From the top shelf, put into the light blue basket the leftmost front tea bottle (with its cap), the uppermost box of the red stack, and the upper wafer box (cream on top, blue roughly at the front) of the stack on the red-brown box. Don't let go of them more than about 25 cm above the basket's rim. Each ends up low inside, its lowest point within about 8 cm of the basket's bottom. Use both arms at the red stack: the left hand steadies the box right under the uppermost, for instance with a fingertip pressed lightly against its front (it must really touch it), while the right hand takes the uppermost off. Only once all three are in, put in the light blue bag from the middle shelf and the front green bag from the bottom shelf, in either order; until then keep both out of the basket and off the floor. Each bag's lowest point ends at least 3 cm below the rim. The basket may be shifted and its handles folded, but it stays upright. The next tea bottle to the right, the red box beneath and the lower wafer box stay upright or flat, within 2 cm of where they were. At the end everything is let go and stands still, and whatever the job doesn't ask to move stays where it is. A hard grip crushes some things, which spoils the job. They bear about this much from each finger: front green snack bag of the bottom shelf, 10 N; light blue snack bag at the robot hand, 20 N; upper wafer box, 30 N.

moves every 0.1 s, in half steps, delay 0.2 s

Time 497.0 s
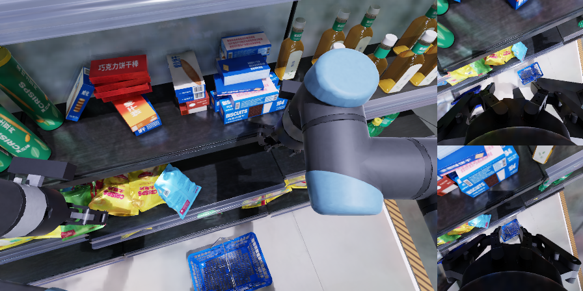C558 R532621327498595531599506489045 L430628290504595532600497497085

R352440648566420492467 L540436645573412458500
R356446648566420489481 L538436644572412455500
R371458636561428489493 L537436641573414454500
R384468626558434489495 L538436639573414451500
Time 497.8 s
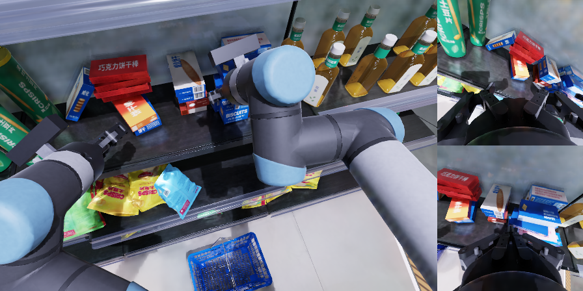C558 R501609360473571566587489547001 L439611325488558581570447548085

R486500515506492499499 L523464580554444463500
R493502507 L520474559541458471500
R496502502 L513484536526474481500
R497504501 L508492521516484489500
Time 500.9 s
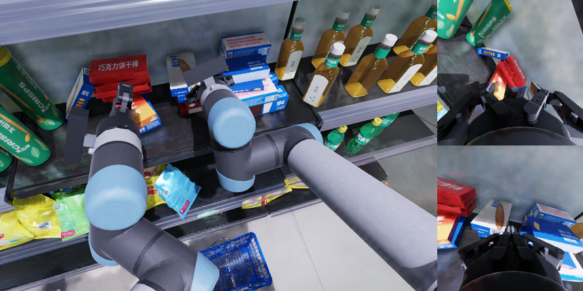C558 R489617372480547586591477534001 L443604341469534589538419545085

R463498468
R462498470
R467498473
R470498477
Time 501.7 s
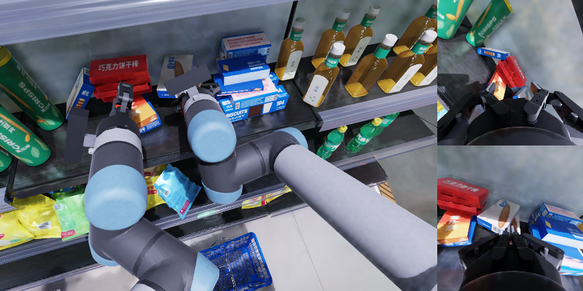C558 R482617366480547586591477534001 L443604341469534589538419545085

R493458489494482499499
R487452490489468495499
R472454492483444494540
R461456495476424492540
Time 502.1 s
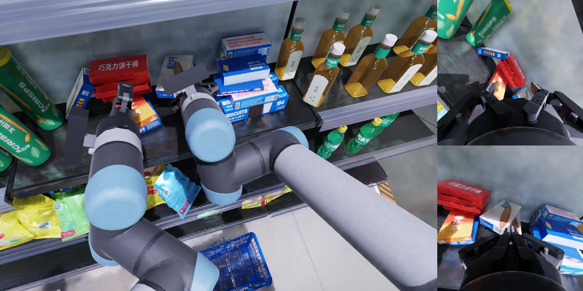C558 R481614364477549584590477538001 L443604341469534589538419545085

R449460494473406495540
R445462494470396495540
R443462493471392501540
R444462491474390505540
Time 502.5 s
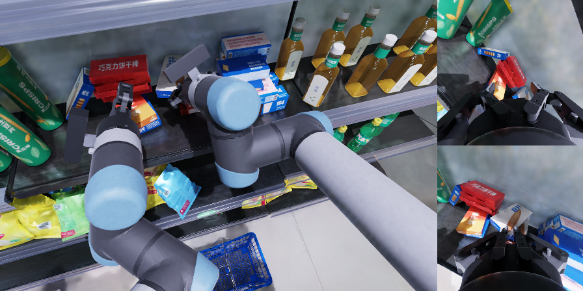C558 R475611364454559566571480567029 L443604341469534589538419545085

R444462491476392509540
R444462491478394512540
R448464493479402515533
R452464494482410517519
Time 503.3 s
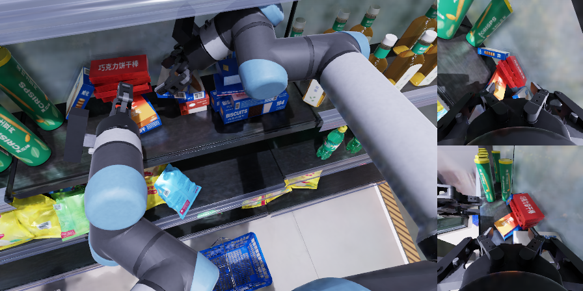C558 R462604362421561499498499600085 L443604341469534589538419545085

R496492502500490504500
R500496504
R501498503
R502498504
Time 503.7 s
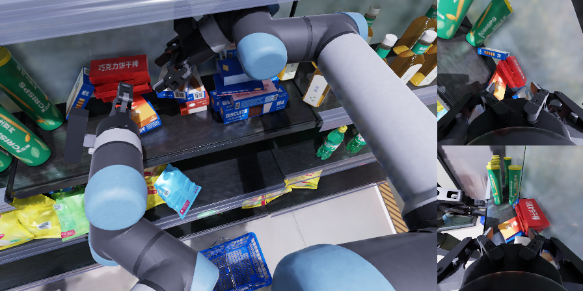C558 R460602361420559491490500599085 L443604341469534589538419545085

R502498504
hold
hold
hold
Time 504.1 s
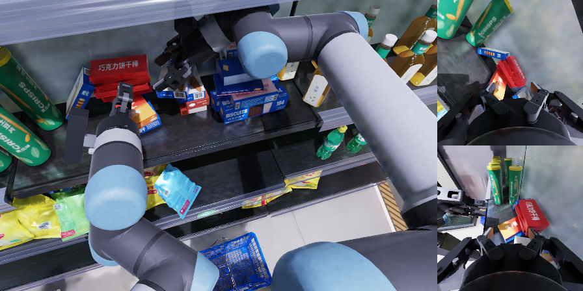C558 R461602362420559491489500599085 L443604341469534589538419545085

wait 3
R495502504501500498500 L499500506502500497500
R490504508504500498500 L498502515506500494500
R479508522510500495500 L492504535514498485500
R467512534515500491500 L488504554523496479500
R455516550522500488500 L481504576533494469500
R445518562527502484500 L475504593540494461500
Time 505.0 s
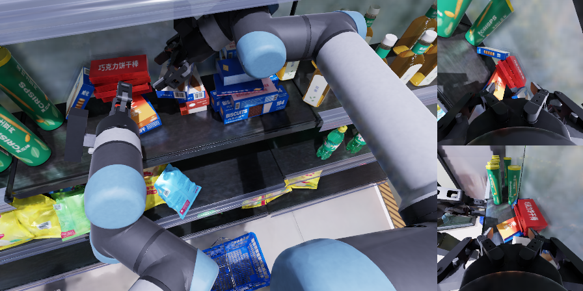C558 R459603364420560493490498599085 L442605343469532590535416542085

R438522570532502480500 L471504604548494457500
R432524575533504478500 L467504609552494454500
R434524572531506477500 L468502605551494456500
R439522568529506476500 L470502597549496460500
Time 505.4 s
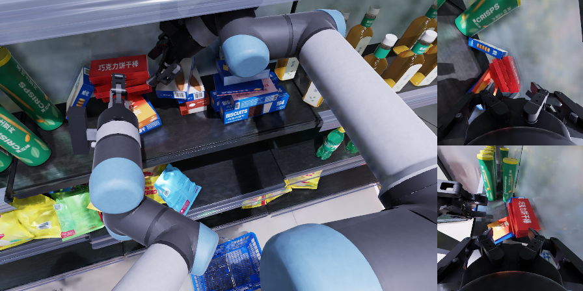C558 R453605371425566501490487599085 L439605354471521593519406528085

R450518554524506480500 L475502579539496468500
R460514541518504483500 L481502561532498475500
R473510525512502489500 L487502539522500483500
R482506514507502493500 L494500525514500490500
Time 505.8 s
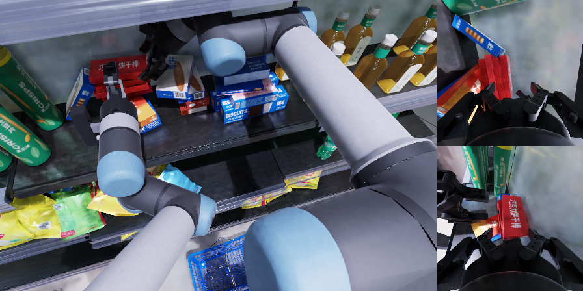C558 R446608380432572511491476597085 L436606365472507596502400508085

R489504507 L496500514508500495500
R493502503 L499500509
R496502500 L500498504
L500498504
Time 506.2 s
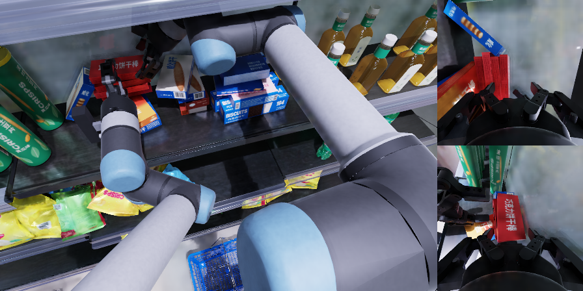C558 R445608381434574513491475596085 L435606367472504596499400504085

L501498503
hold
hold
hold
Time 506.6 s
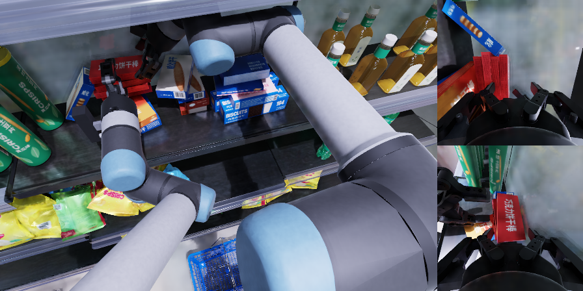C558 R444608381434574513491474596085 L435606368472503596499400503085

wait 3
R498502499 L500502500
R497504501 L501500503
R496504500
R494506501 L500500504
R493506500 L500500504
R494506501
R494506501
R494506501 L498500503
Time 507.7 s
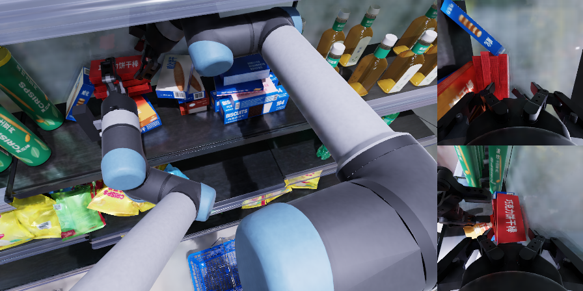C558 R443609381434574513491474596085 L435605368472503596499400503085

R494506501 L498500503
R494506501 L498500503
R494506501 L498500503
R494506501
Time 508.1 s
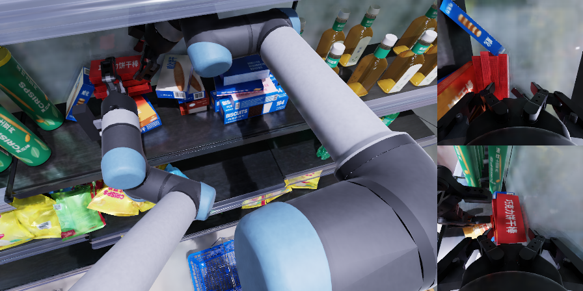C558 R443610381434574513491474596085 L435605369472503596499400503085

R494506501 L498500503
R494506501
R494508501
R494508501 L501500503
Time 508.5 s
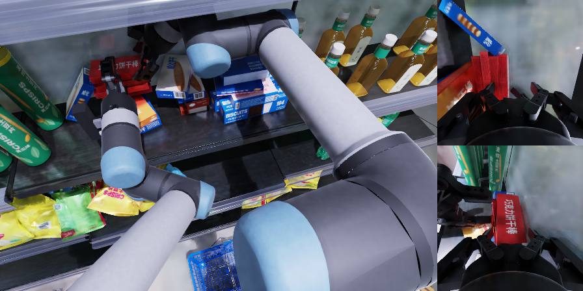C558 R442610381434574513491474596085 L434605369472503596499400503085

R494508501
R494506501 L501500503
R494506501 L499500502
R494506501 L498500503
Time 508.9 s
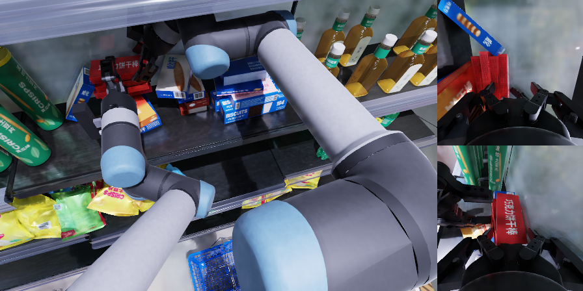C558 R442611381434574513491474596085 L434605370472503596499400503085

R494506501
R494506501 L498500503
R494506501 L500500504
R494506501 L500500504
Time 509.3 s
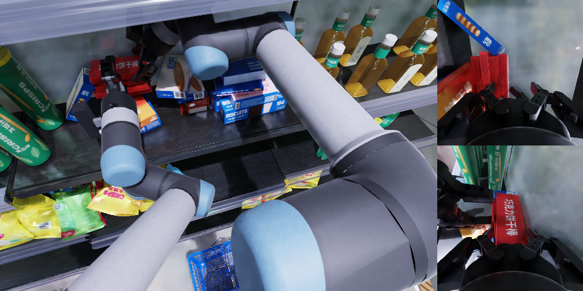C558 R441612381434574513491474596085 L434605370472503596499400503085

R497504498497498501500 L500500504
R499502497494496501500 L500500504
R500500496492496502500 L498500503
R503496495490494501500
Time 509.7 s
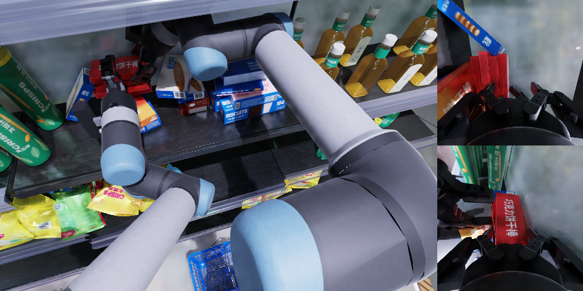C558 R440613381434574512490475596085 L434605371472503596499400503085

R503494495489494503500
R505494496487494502500 L499500502
R504494498490496501500
R504494498490496501500
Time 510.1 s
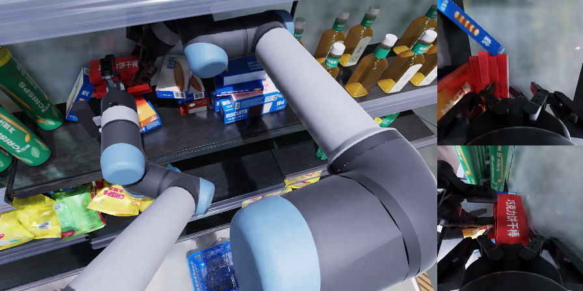C558 R440613380433574508488479597085 L434605371472503596499400503085

R505494496490496501500
R505492496490496501500
R507492497489496503500 L499500502
R507492497492496502500
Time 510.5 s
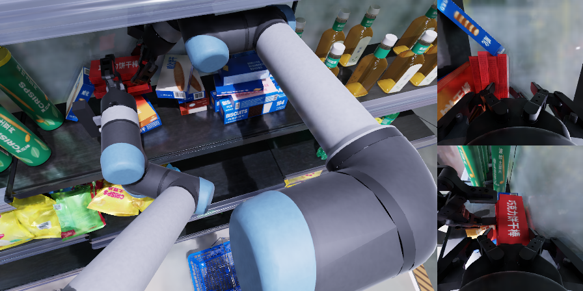C558 R441612379433574503486484598085 L434605371472503596499400503085

R507492497492496502500
R507494497490496501500
R505494496489496503500
R505492496489496503500
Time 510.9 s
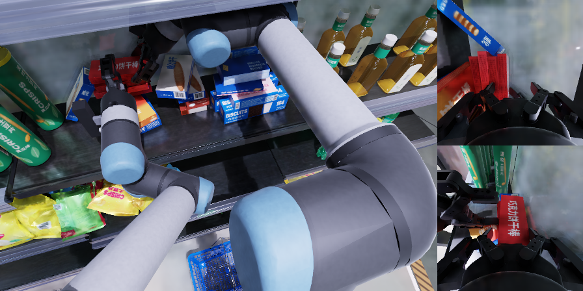C558 R441612379432574499485487598085 L434605371472503596499400503085

R504494498490496501500 L499500502
R504492498490496501500
R506492499490496501500
R507492497490496501500 L501500503
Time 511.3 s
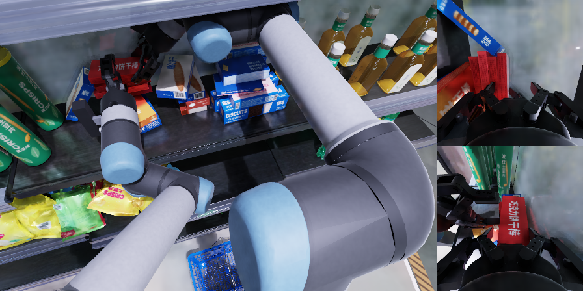C558 R441611378432573494483492598085 L434605371472503596499400503085

R506494499492496502500
R506494499494496501500
R503496499 L501500503
R502496501
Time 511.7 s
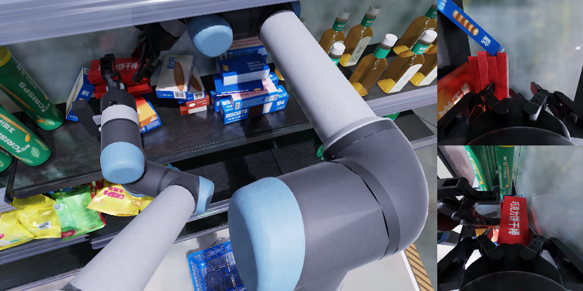C558 R442611377432572490481496598085 L434605372472503596499400503085

R502496501499500502470 L498500503
R502496504499500502470
R502496504499500502470 L498500503
hold
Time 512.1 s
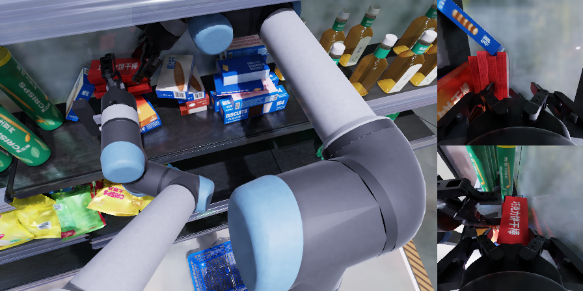C558 R442611377432572489480496598085 L434605372472503596499400503085

R502498501500500500484
R500500500500500500490
R500502500500500500490
R500502500501500498490
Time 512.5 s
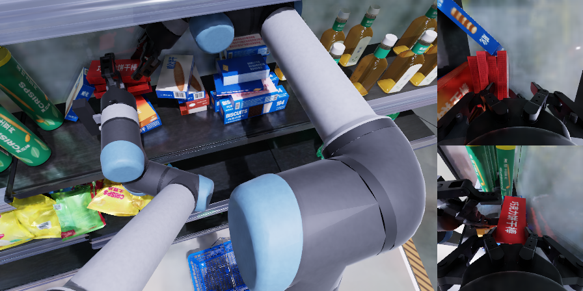C558 R442610378431572489480497598064 L434605372472503596499400503085

hold
hold
hold
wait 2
R499498497 L500500500
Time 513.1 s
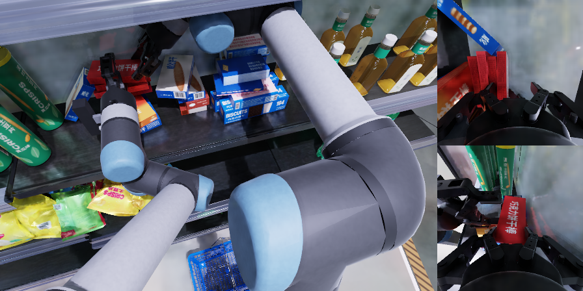C558 R443610378432572489480496598064 L433605372472503596499400503085

R499494497
R502488497 L499500502
R505482496
R521476497498500503490
R537472497499500506490 L501500503
R565470498498500511490 L501500503
R587468500499500513490 L500500504
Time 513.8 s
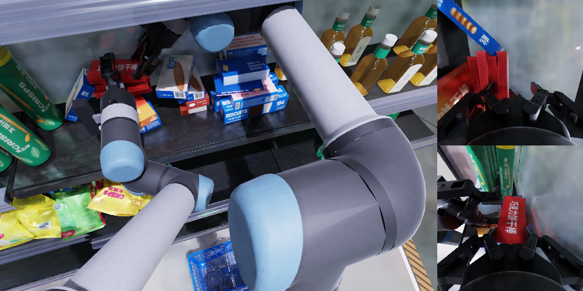C558 R443609378432572488480497598064 L433605373472503596499400503085

R611470496498506515490
R629470493498510518490
R647472471501520522490 L501500494
R661474449501526524490 L504500486
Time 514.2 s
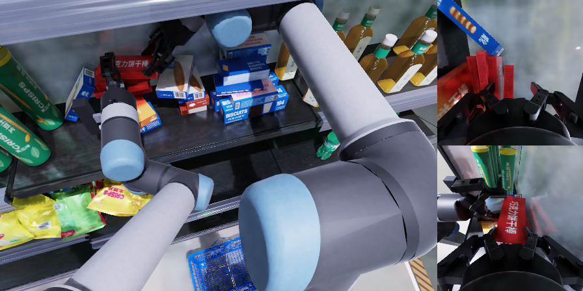C558 R454606378428568489481497598064 L433605373472503596499400503085

R661480412503528525490 L509498466
R658486382506528525490 L517494447
R644498352508524517490 L533494424497504505500
R632508330511518512490 L549496406494508513500
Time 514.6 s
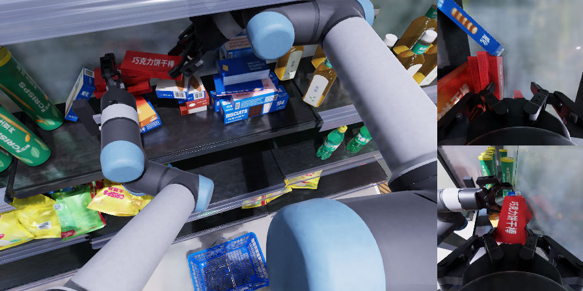C558 R473604371421561496492496600064 L434606371472504596500400504085

R621528316512510503490 L587508398485520535471
R615546310513504498490 L618522397477532556471
R612574315512498491490 L645536406469542577471
R611598322512494489490 L662546417464550593490
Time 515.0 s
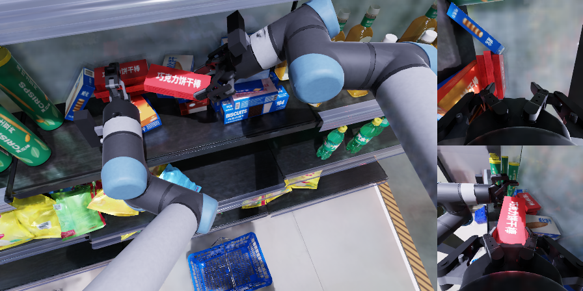C558 R491606348419558505499490600064 L443607359478506597512401509080

R605622339509492485490 L642542438469546584482
R601638353508490484490 L617536452474540573500
R596652371505488484490 L577524468484528549500
R592662385503486483490 L546514479489518529500
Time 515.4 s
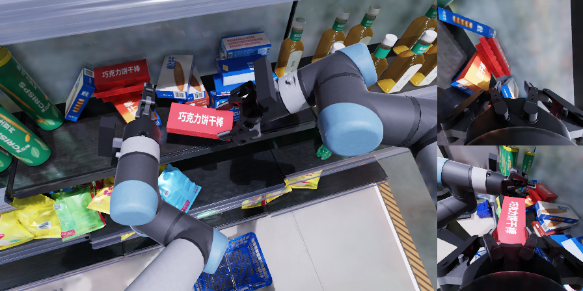C558 R504620328422563505495486599064 L460612352493515599548414516056

R589672402501484484490 L525506487495510516500
R587680413500484486490 L512502491497504508500
R581688426498484485490 L507500493
R581694435497484486490 L506500494
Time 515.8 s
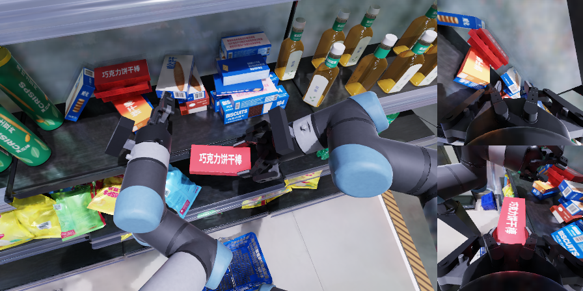C558 R514638317426568501489486598064 L464613350497517598556419516056

R577700444496484488490 L503498495
R574704452494486487490
R573710458493486489490
R570712463493488489490
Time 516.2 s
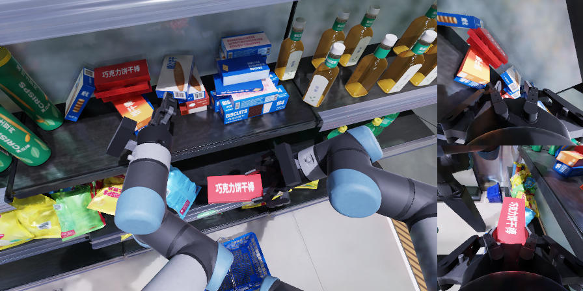C558 R523661310431572495481489598064 L465613349497518598557420516056

R568714467493488489490
R566714470493488489490
R563714471495490490490
R562714472495490490490
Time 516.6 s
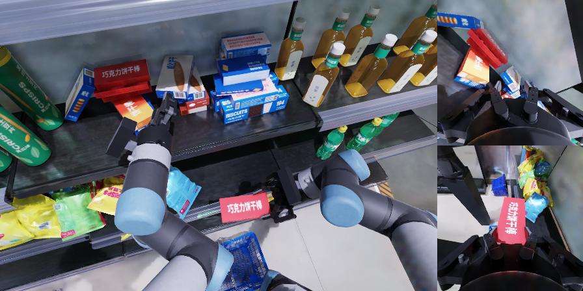C558 R532687306435575489476493597063 L465613349497517598557420516056

R562712472495490490490
R559712473495492490490
R558712475496492488490
R556712474497494489490
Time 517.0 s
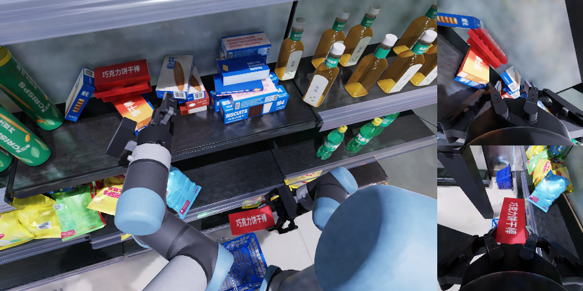C558 R540713304439578485471496596063 L465613349497517598557419516056

R552712473498494487490
R550710472498494487490
R547712473500494486490
R546714475501494484490
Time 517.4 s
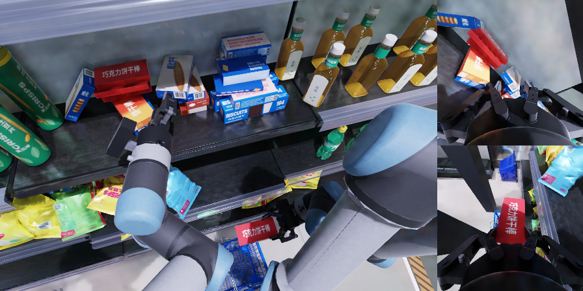C558 R547739301444581482468499595063 L465613349497518598557419516056

R542716474502494482490
R540718473504494482490
R534720472504494479490
R528722470505494477490
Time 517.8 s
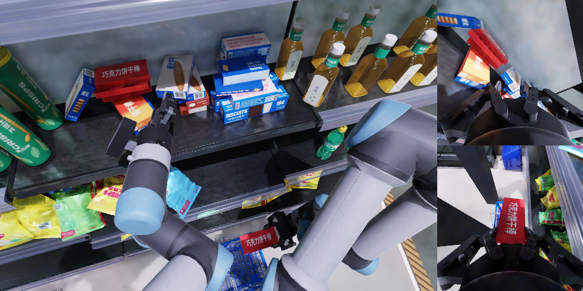C558 R553765298450585481466501594063 L465613349497518598557419516056

R517722468504490474490
R508724468504488472490
R491720466499484471490
R474716463497480470490
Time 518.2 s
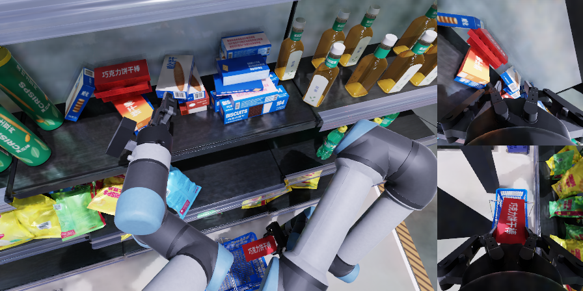C558 R556791295460590481463503593063 L465613349497517598557419516056

R446704457491474473490
R421694453485470474490
R401670450479466480490
R386648448473466486490
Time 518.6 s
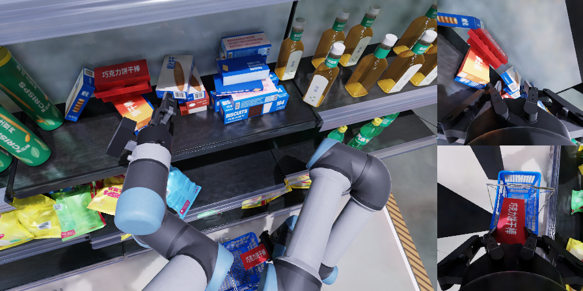C558 R551820290474593474454511588063 L465613349497517598557419516056

R397614453473470490490
R412584460475474494490
R440554472482482498490
R462530481488490500490
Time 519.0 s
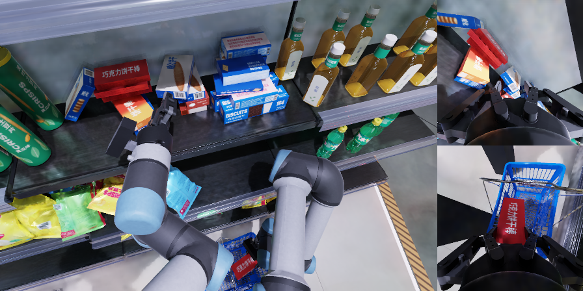C558 R538835285483591462444523579063 L465613349497517598557419516056

R479516489493494500490
R490508494
R495504497
R497502498
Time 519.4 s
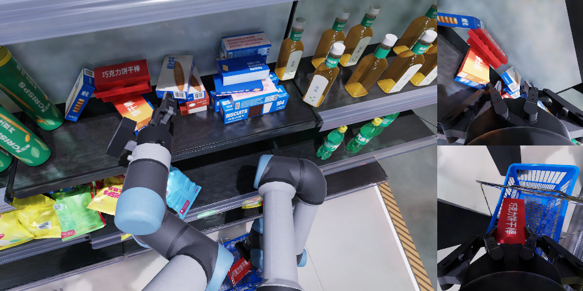C558 R535838283485590458441526576063 L465613349497517598557419516056

hold
hold
hold
hold
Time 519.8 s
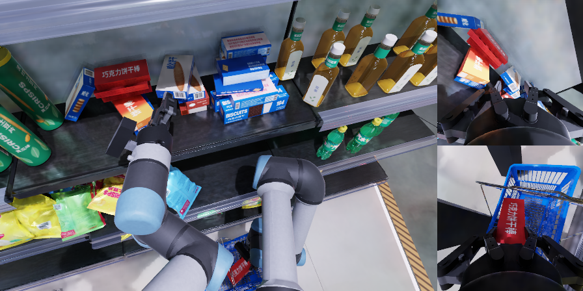C558 R535838283485589457441526576063 L465613349497517598557419516056

hold
R500508500 L500504504503500492500
R500520500 L501508510505498484500
R499548497 L500518523513496461500
R499574497 L499526535518492441500
R499604497 L498534548525490421500
R499626494 L496540559528488409500
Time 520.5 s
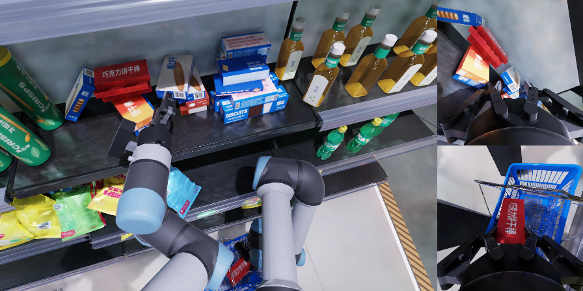C558 R535841283485589458441526576063 L465614351497515599549414514056

R500640496 L497538566527490415500
R500650496 L495534572525490426500
R502652497 L496526575518494448500
R503654495 L494518578512496465500
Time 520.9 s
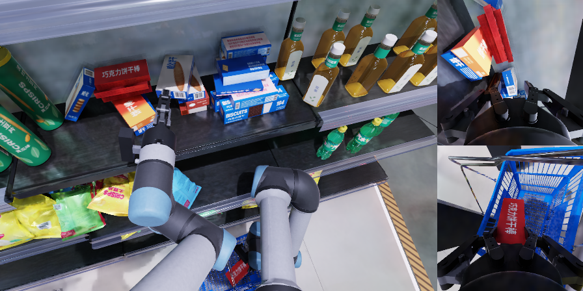C558 R535857282485589458441526576063 L465618358496505600515401505056

R503646495 L494512574507498481500
R503640495 L495506570504498490500
R505622496 L496504556
R504608498 L497502543
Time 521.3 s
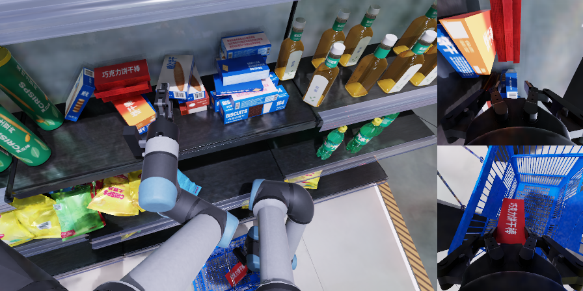C558 R535875282485589458441526576063 L464620367495500600501400500056

R504586498 L496502528499500497469
R503570499 L498502518498500499469
R503548499 L498502511498500499469
R503534499 L499502506
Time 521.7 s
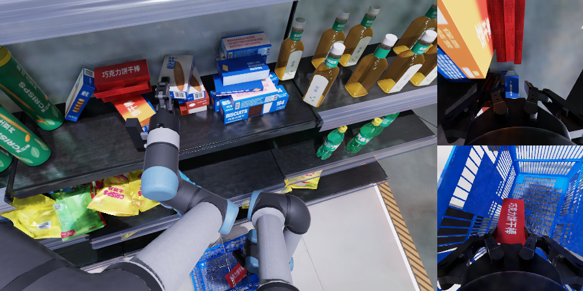C558 R535887281485589458441526576063 L464620372494500600500400500056

R504520500500500500522 L498502503500500500480
R504512500500500500522 L499500502500500500494
R503506502500500500522 L499492497
R502502501500500500522 L500486496
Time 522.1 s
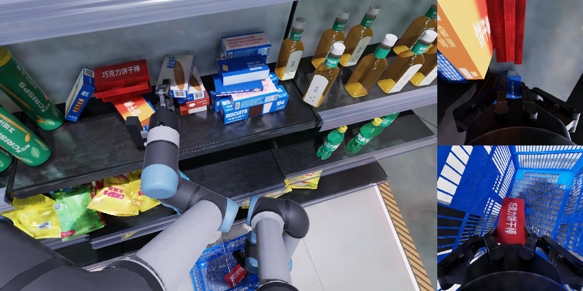C558 R535891281485589458441526576063 L464620372494500600500400500025

R502490501500500500514 L502474485
R502480501 L506464475
R502458501 L510460461
R501438506 L513460452
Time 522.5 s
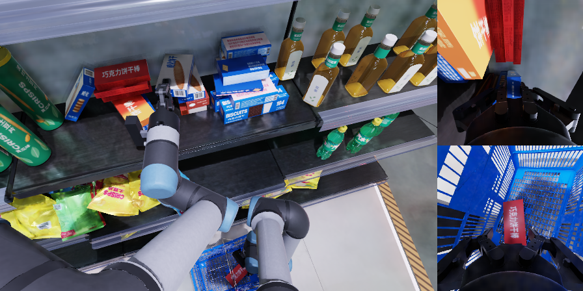C558 R535891281484589457441526576084 L464619372494501600500400501025

R501408510 L513468452
R500384512 L513474456
R500356512 L508482468
R497334512 L507488478
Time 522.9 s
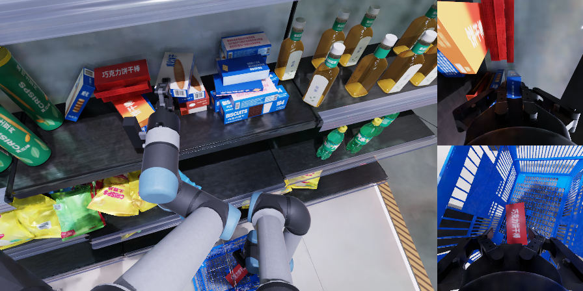C558 R535883280484589457441526576084 L466614367494500600500400500025

R497316512 L504494486
R497304512 L503496492
R497310512 L501496494
R496320510 L500496496
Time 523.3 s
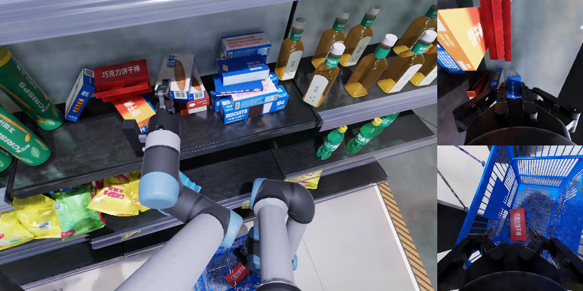C558 R535864281484589457441526576084 L466613364494500600500400501025

R496354510 L500498496
R497384508
R499424506
R499454506
